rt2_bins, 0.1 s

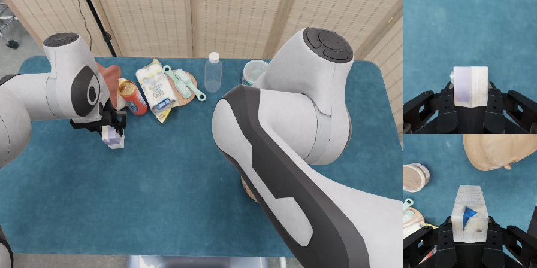R 474 -79 255, -1 23 -97, -100 -6 0, 37. L 515 288 100, -22 -5 -97, -21 98 0, 37. Camera 237 -16 835, 37 4 -93, 9 -100 -1

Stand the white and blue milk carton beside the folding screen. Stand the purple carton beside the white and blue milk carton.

0 129 129 127 128 128 128 254 128 127 130 128 128 128 254
